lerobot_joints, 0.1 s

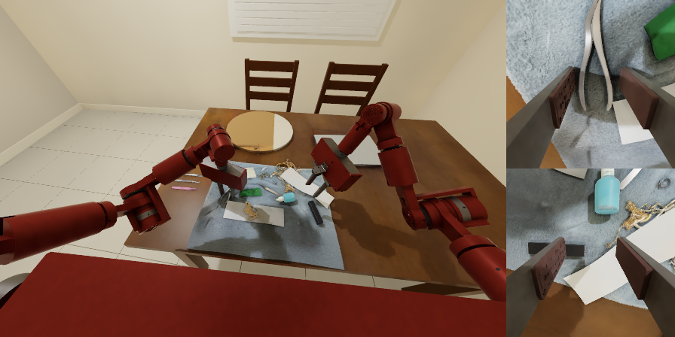R joints 162 -86 -115 -60 49 123 -75, 490 -178 98, -8 24 -97, 95 32 0, 48. L joints -133 -101 145 -78 -31 111 -43, 485 144 23, 0 1 -100, -32 -95 -1, 42. Torso joints 588. Base. Head 6 49. Camera 112 5 616, 66 6 -75, 9 -100 0
{"right_j1.pos": 162.3, "right_j2.pos": -85.6, "right_j3.pos": -115.2, "right_j4.pos": -59.5, "right_j5.pos": 49.2, "right_j6.pos": 122.7, "right_j7.pos": -75.0, "right_grip.pos": 51, "left_j1.pos": -133.3, "left_j2.pos": -101.1, "left_j3.pos": 144.8, "left_j4.pos": -78.3, "left_j5.pos": -30.8, "left_j6.pos": 111.2, "left_j7.pos": -43.2, "left_grip.pos": 44, "t1.pos": 587.8, "forward.pos": 0.0, "left.pos": 0.0, "turn_left.pos": 0.0, "pan.pos": 5.7, "tilt.pos": 48.7}

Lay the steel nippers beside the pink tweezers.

{"right_j1.pos": 162.3, "right_j2.pos": -85.6, "right_j3.pos": -115.2, "right_j4.pos": -59.5, "right_j5.pos": 49.2, "right_j6.pos": 122.7, "right_j7.pos": -75.0, "right_grip.pos": 51, "left_j1.pos": -133.3, "left_j2.pos": -101.1, "left_j3.pos": 144.8, "left_j4.pos": -78.4, "left_j5.pos": -30.9, "left_j6.pos": 111.2, "left_j7.pos": -43.4, "left_grip.pos": 37, "t1.pos": 587.8, "forward.pos": 0.0, "left.pos": 0.0, "turn_left.pos": 0.0, "pan.pos": 5.7, "tilt.pos": 48.6}
